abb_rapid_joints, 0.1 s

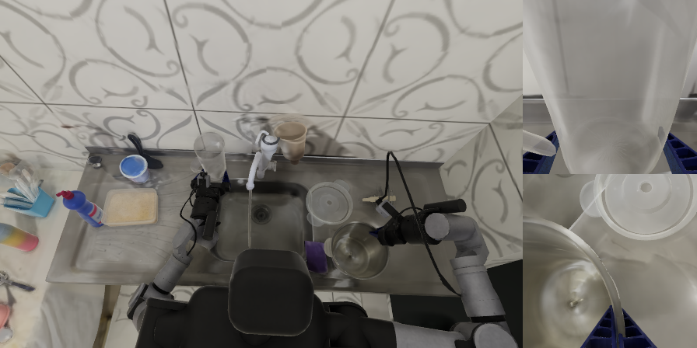R joints 31 -95 -45 -103 -122 77 -127, 315 -388 168, 25 43 -87, 68 -72 -16, 4. L joints -17 27 -18 -112 -22 40 39, 562 189 110, 99 -6 -13, -5 -100 4, 87. Camera 0 1 1128, 48 0 -88, 4 -100 2
T_ROB_R: MoveAbsJ [31.5,-95.3,-44.6,-103.1,-121.7,77.1,-126.7], vmax, fine, tool0;
T_ROB_R: g_MoveTo 4.2;
T_ROB_L: MoveAbsJ [-16.7,27.4,-18.4,-112.1,-21.7,40.3,39.1], vmax, fine, tool0;
T_ROB_L: g_MoveTo 86.8;

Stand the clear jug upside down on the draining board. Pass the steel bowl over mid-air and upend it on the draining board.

T_ROB_R: MoveAbsJ [31.5,-94.7,-44.9,-104.3,-122.2,76.3,-123.8], vmax, fine, tool0;
T_ROB_R: g_MoveTo 0.0;
T_ROB_L: MoveAbsJ [-14.5,26.6,-14.7,-114.0,-17.7,38.0,34.4], vmax, fine, tool0;
T_ROB_L: g_MoveTo 46.2;
